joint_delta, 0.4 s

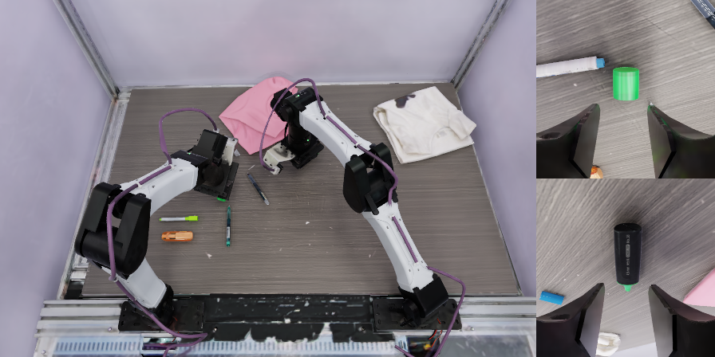R joints 32 149 141 -82 3 -100, 449 -69 48, 2 -2 -100, 74 67 0, 44. L joints -22 96 58 -28 -3 -3, 322 181 49, 39 -11 -91, -30 -95 -2, 45. Camera -159 15 966, 49 3 -87, 0 -100 -3

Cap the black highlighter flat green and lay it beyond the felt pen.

R500500501500500500501 L500499498522508504501
